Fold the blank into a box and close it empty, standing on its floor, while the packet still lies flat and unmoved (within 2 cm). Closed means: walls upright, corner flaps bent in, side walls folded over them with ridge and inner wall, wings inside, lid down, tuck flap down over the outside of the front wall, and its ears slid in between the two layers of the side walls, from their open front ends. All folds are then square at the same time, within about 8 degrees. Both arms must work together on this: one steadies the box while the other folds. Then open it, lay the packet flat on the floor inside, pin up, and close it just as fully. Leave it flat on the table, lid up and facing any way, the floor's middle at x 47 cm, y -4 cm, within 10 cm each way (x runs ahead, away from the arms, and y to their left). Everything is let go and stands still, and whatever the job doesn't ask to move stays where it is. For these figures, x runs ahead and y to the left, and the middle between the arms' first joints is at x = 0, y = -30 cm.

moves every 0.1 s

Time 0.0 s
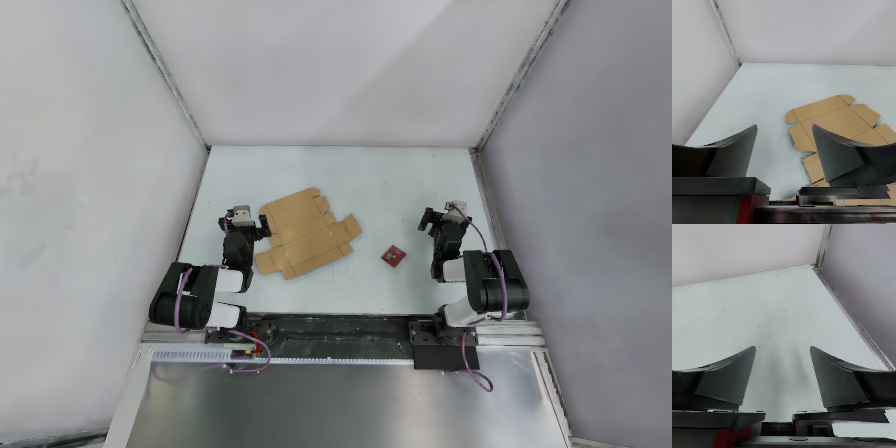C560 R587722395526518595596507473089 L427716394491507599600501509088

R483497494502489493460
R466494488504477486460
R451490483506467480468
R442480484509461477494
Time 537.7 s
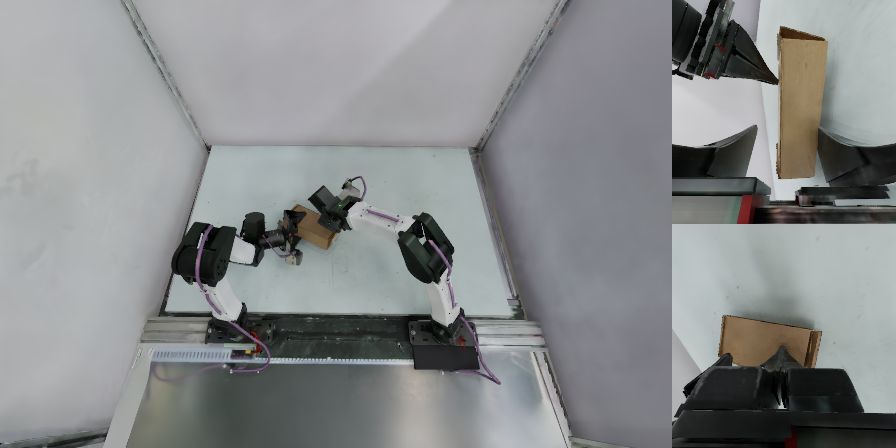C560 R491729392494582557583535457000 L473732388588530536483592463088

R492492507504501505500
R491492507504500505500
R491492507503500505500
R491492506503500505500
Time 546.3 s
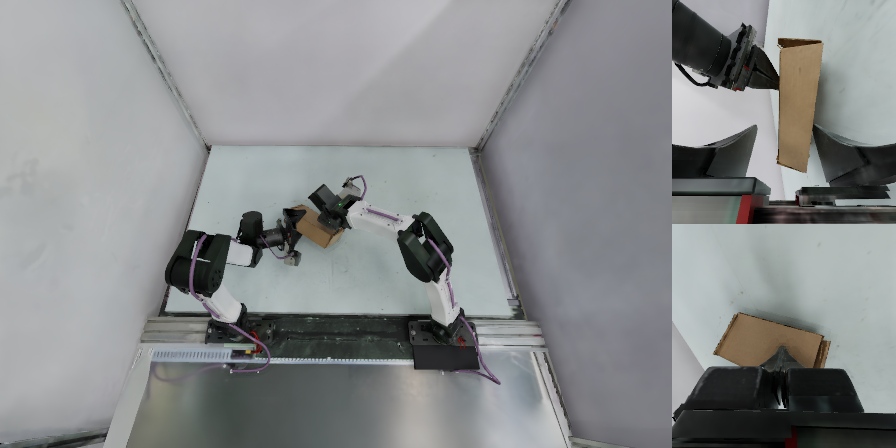C560 R491729394494581558581537455000 L474726386590527535483594470088

R493487498502499503500 L495531494486498504500
R492487496502499503500 L495532494486498504500
R491487493503499503500 L495533494485498504500
R490486491503499503500 L495533494485497504500
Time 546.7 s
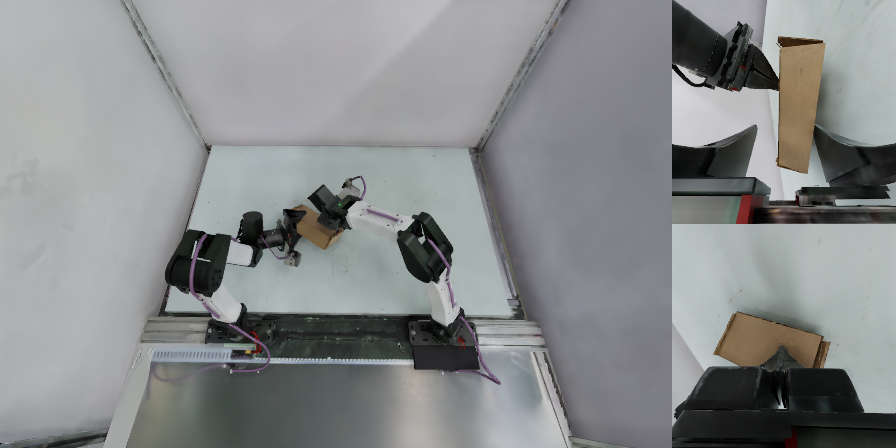C560 R490729393494582557582537456000 L473728386589529534482593468088

R489485489503499503500 L495533495485497504500
R490485488503500503500 L496531495487497504500
R490484488503500504500 L496528496488497504500
R490484488503500504500 L496526497489498503500
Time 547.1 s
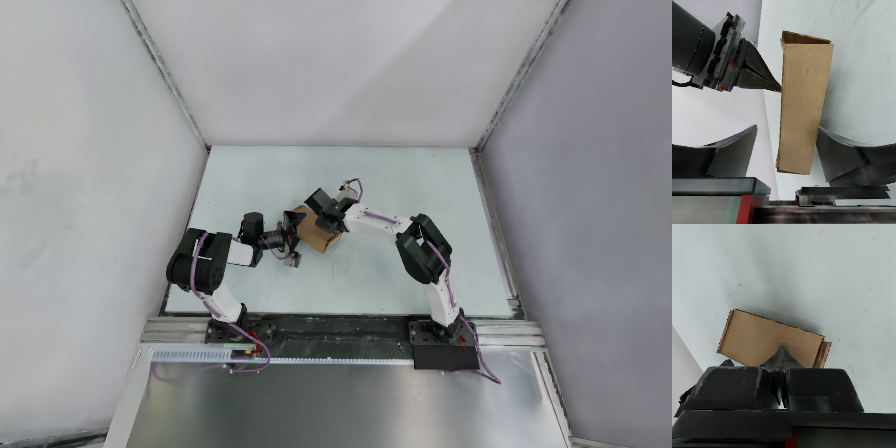C560 R489729391495582558582536456000 L473730385589531533482592465088

R491484490503500504500 L495523498490497503500
R491483489502499504500 L496522498490497503500
R490482487502499505500 L497520498491498503500
R489482487502498505500 L496519498491498503500
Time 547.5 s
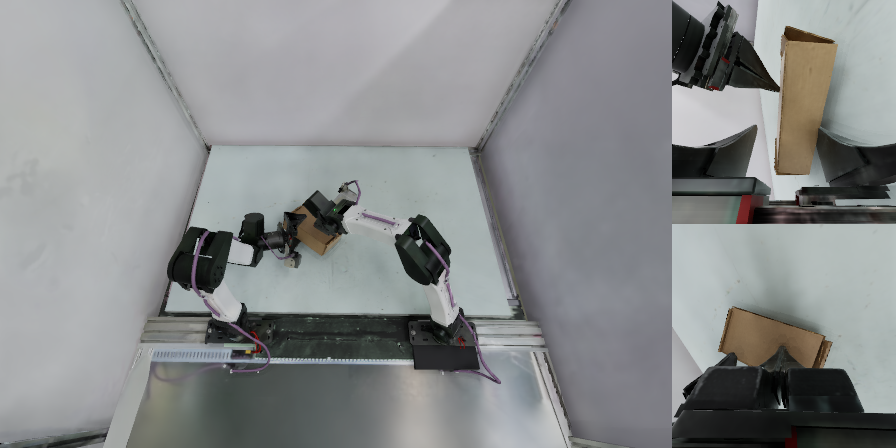C560 R488729389495582558582536456000 L473732385589532533481591462088

R491482490503499505500 L496515499493498502500
R493481493503499505500 L497509499496498501500
R494480496503500505500 L498505499
R495479498503500505500 L499502500
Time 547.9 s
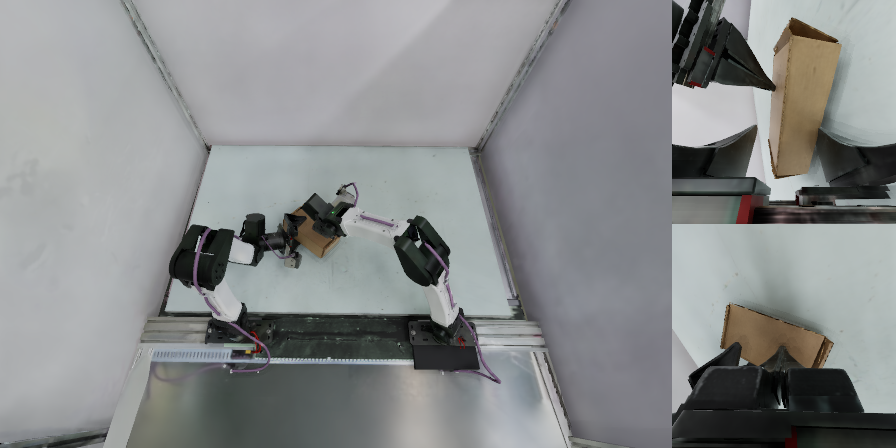C560 R487730387495582557583535457000 L472735384588536532480588457088

R496479499503500505500
R496479500504500505500
R496480502504500505500
R496484504504501504500 L500501498
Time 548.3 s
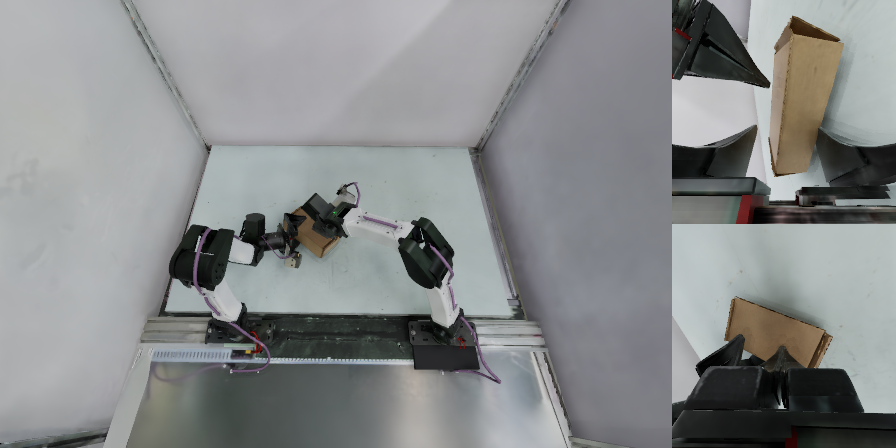C560 R487727385493582557583537458000 L472735385588535533480588458088

R497491505503501503500 L500502498
R497498505 L500502497
R498501505 L499502497
R498501504 L499503497
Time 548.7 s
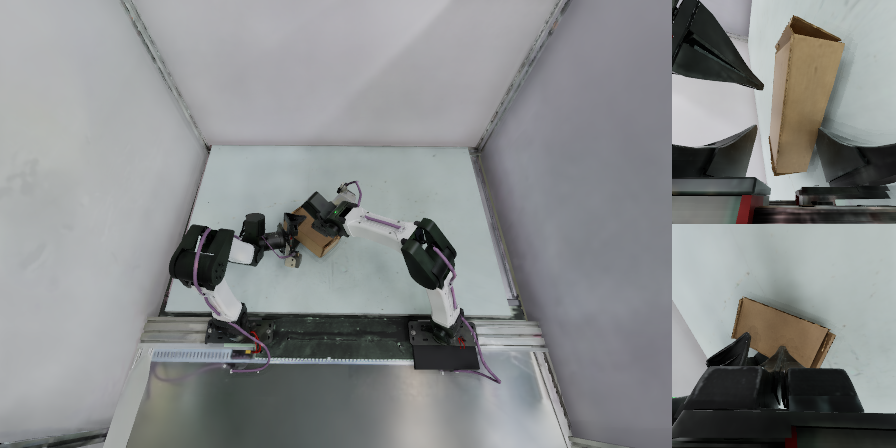C560 R486724386491580559581540458000 L472735385588535533480588458088

R499502503 L499503497
R500502502 L500503497
R501503502 L500502497
R501503501 L500502498
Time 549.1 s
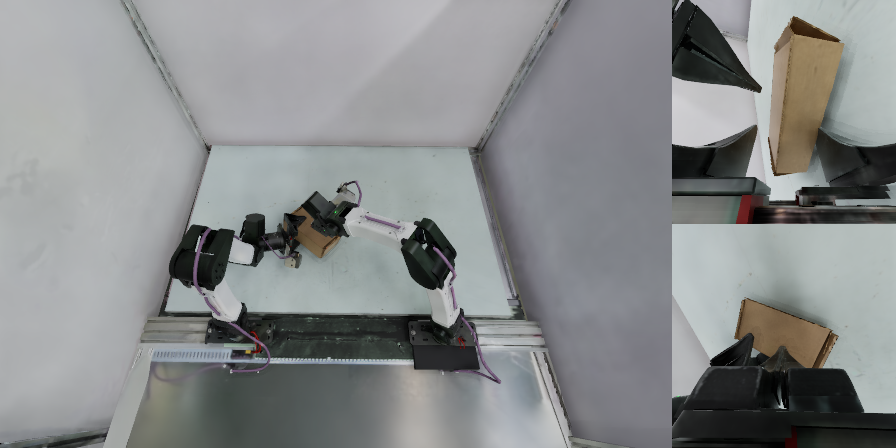C560 R485724386490580559581541458000 L472735385588535533480588457088

R501503501
R502503501
R501503501
R501503501
R501503501
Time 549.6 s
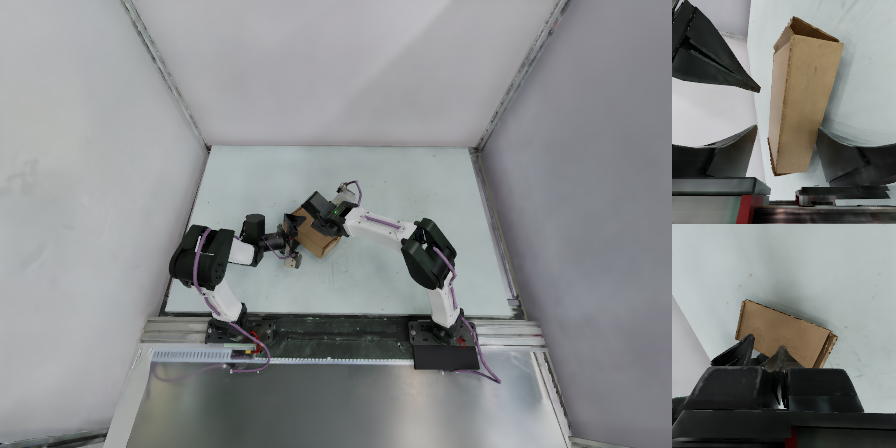C560 R485724387491580560581541458000 L472735384588535533480588457088

R501503500
R501503500
R501503500
R500503500
R500503500 L499505496499501506493
L498510494498502510493
L497513492498502513494
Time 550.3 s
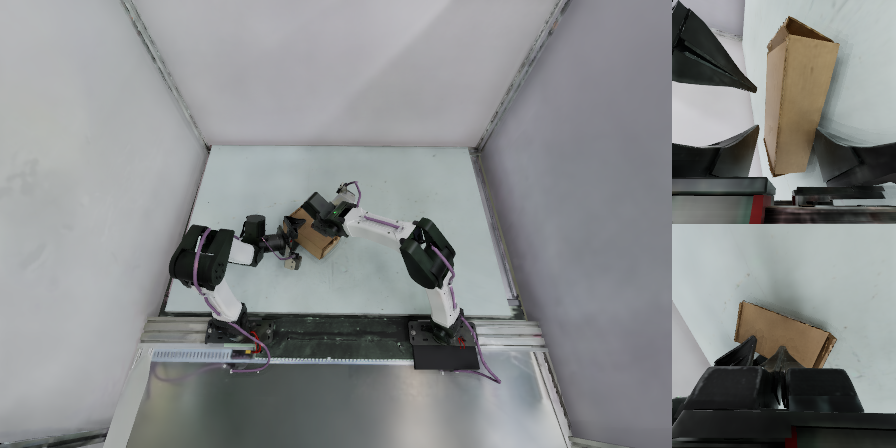C560 R486725387491580559581540458000 L471737383587539532477587456082

L497508496499501511500
L499507495499501512500
L501505495498502513500
L501505495496501512492
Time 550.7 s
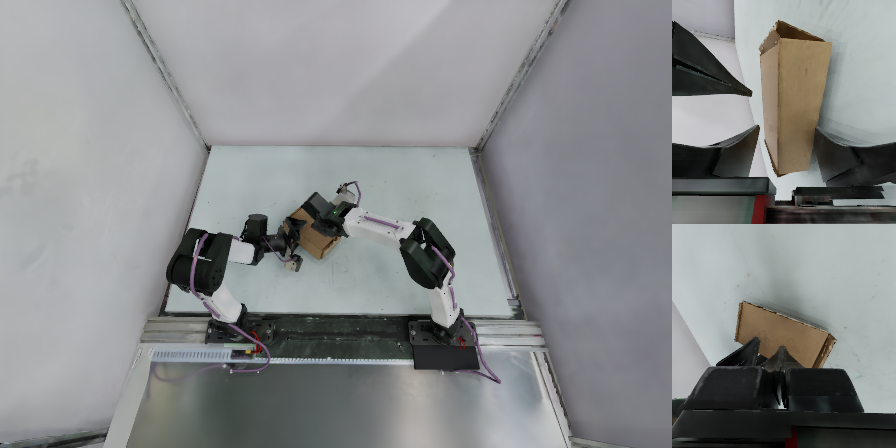C560 R486725387491580559581540458000 L471738382584546531469585458080

L500505494494501510492
L500503496495501508494
L502499498496501506500
L501497498498501505500
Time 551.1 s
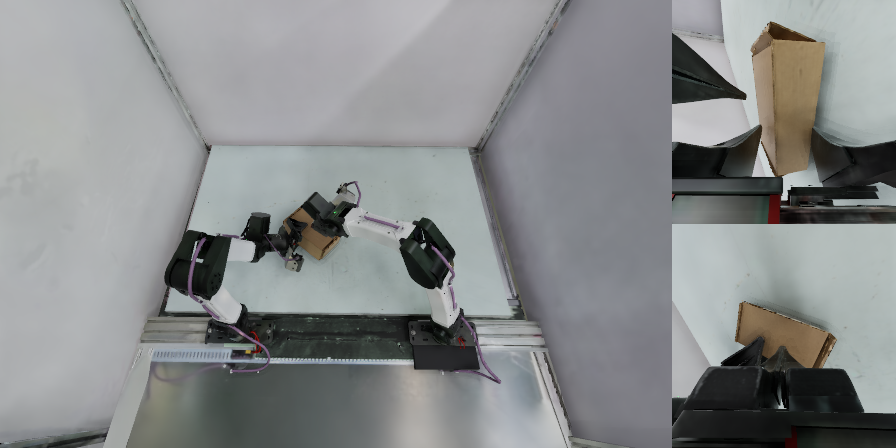C560 R486725387491580559581540458000 L471739382581551528464582455073

L501496498499501503500
L501496497
L500496497
L500495497
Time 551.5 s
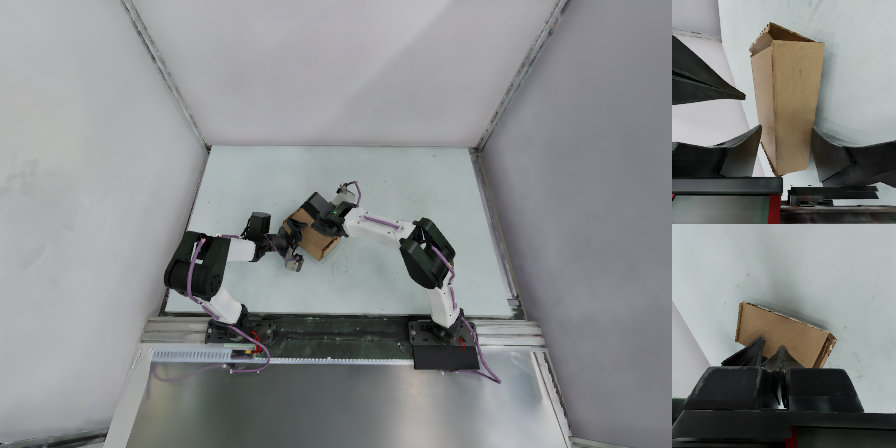C560 R486725387491580559581540458000 L471739381580552528463581454073

L500495496
L500495497
L500495497
L500495498
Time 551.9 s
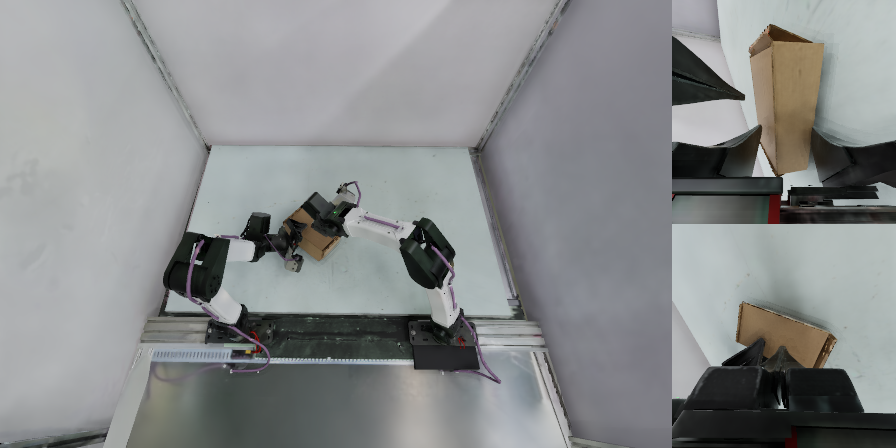C560 R486725387491580559581540458000 L471739381580553527463580453073

L500495498
L501495499
L501496501
L501497501
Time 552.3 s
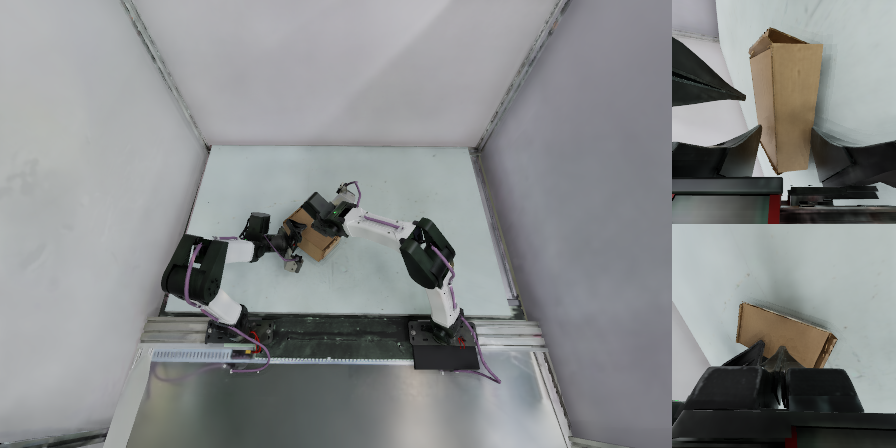C560 R486725387491580559581540458000 L471739380580554527462580453073

L502498502
L502497502
L502497502
L501497502
L501497502
L501497502
L501498502
L501498502
L501498502
L501498502
L500498502
L500498502
L500498502
L500498502
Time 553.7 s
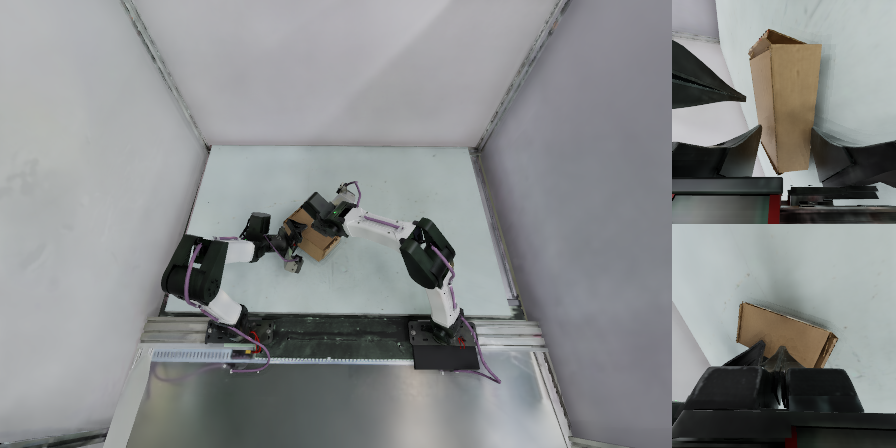C560 R486725387491580559581540458000 L471739380580554527462580454073

L500498502
hold
hold
hold
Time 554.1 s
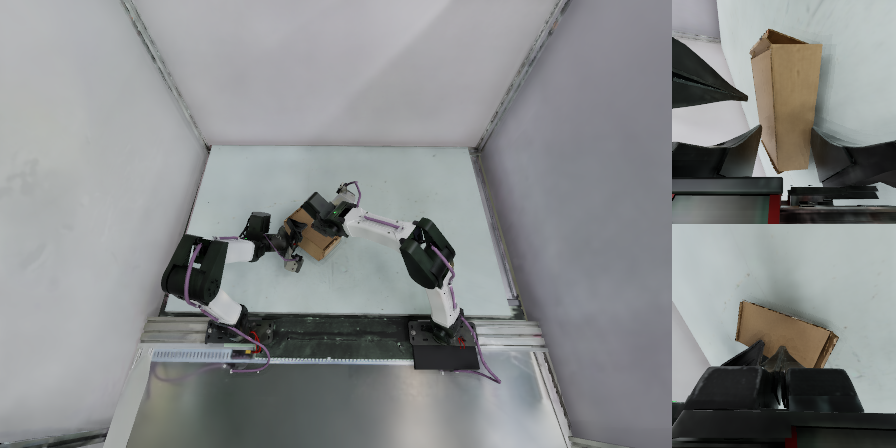C560 R486725387491580559581540458000 L471738380580554527462580454073

hold
L499501498500500500492
L498501497500500500492
L497501495500500500494
L496501494
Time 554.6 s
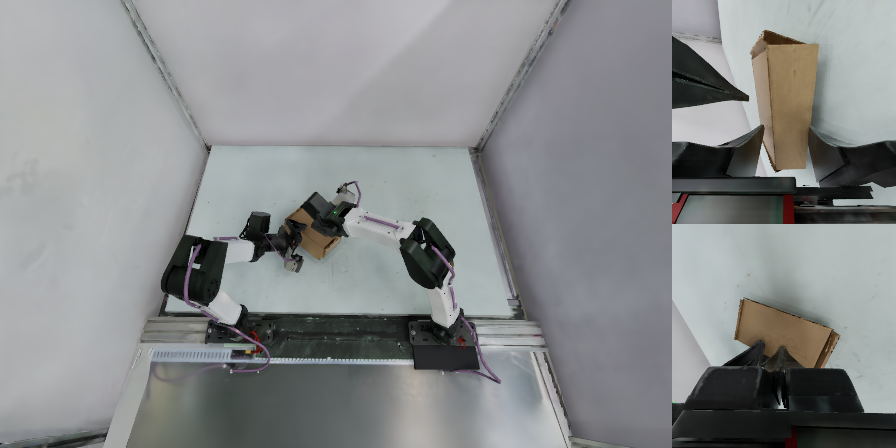C560 R486725387491580559581540458000 L471738381580553528462581455066

L495502493
L494505491
L495508490497500500500
L496509489496500500500
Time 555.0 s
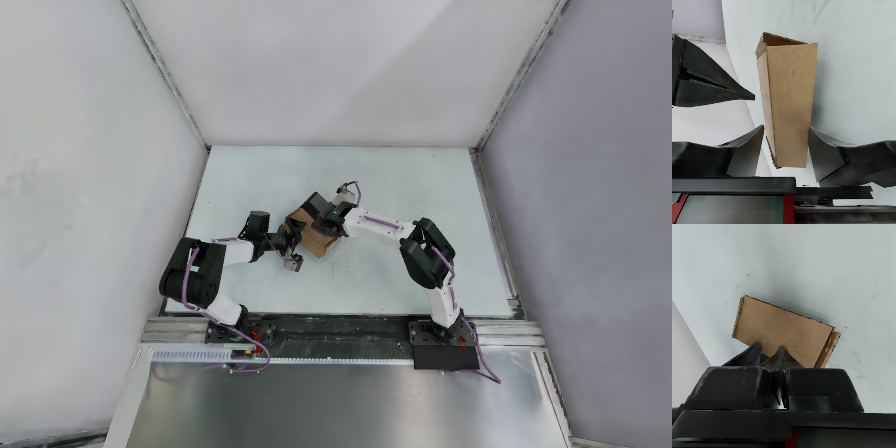C560 R486725387491580559581540458000 L471736381580552529462582458066

L495510489495500500500
L495511489495500500500
L496511489495500500500
L496511489495500500500
L497510489495500500500
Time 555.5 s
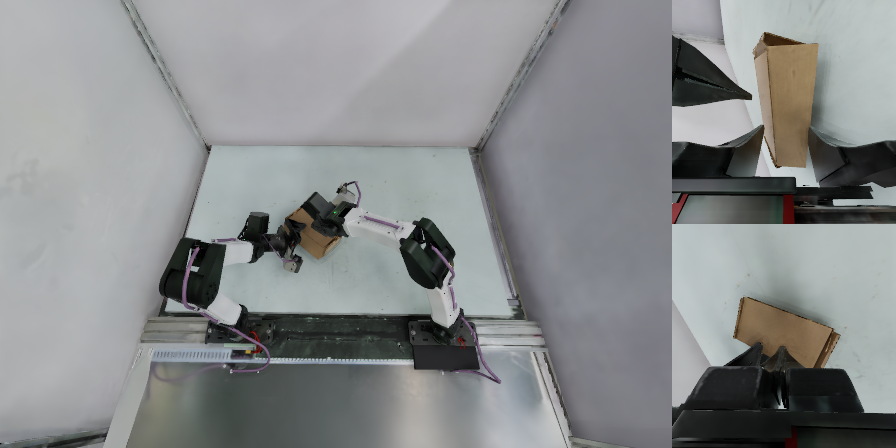C560 R486725387491580559581540458000 L470737380580553528462581457066

L498507491496500500500
L499504495
L500501498
hold
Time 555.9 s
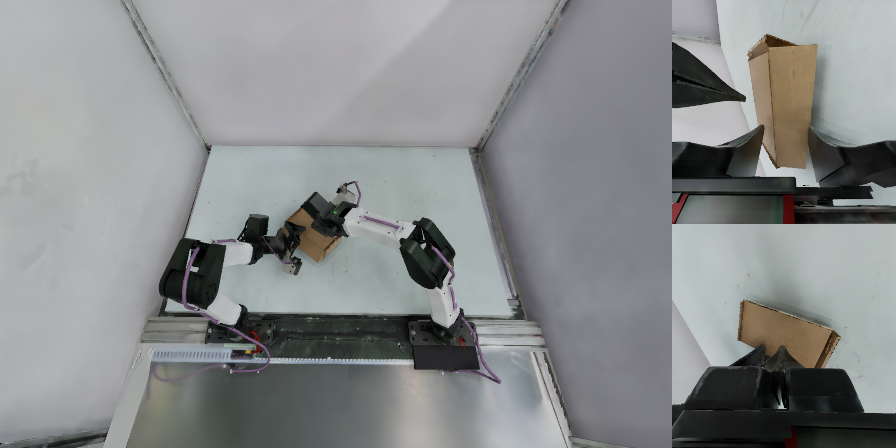C560 R486725387491580559581540458000 L470738378580554527462580454066

hold
hold
L500500500500500500495
L500500500500500500495
L500500500500500500495
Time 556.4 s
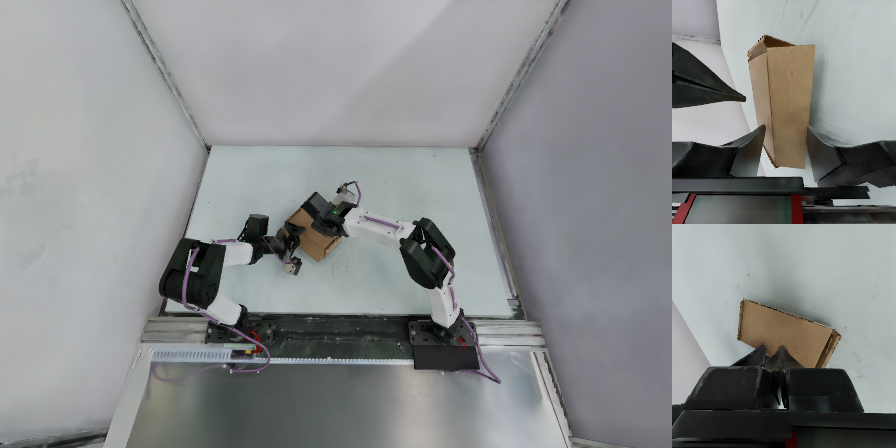C560 R486725387491580559581540458000 L470738378580554527462580454061

L500500500500500500495
L500500500500500500495
L500500500500500500495
L500499500500500500495
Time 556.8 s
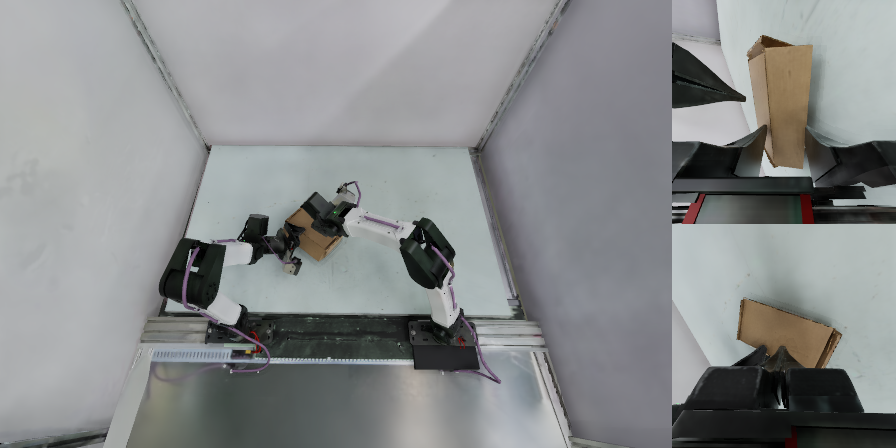C560 R486725387491580559581540458000 L470738378580554527462580454057

L500500500500500500495
hold
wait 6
R498499502499498499500 L496499504500497500500
R495499503499496498500 L492499508501493500500
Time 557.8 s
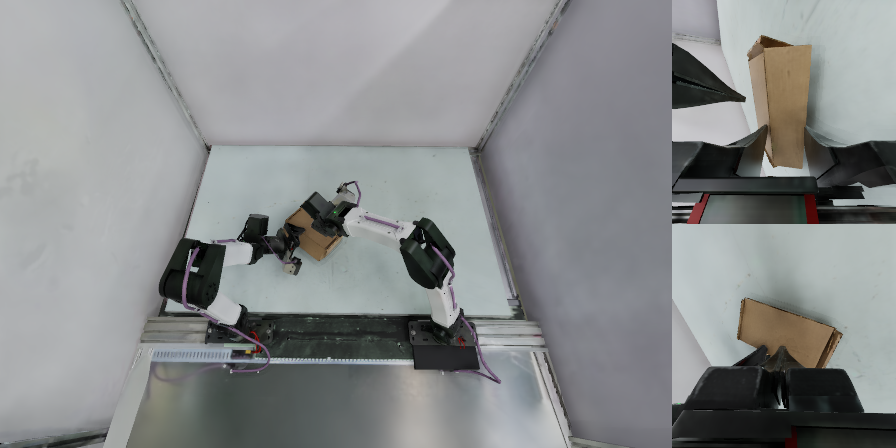C560 R485724387491580560581541458000 L470738378580553527462580454054

R490498508498494498500 L486498511501489500500
R487503509497492497500 L481498514501485500500
R484510511496491496500 L476498518500482501500
R484514512495490495500 L473499520500480501500
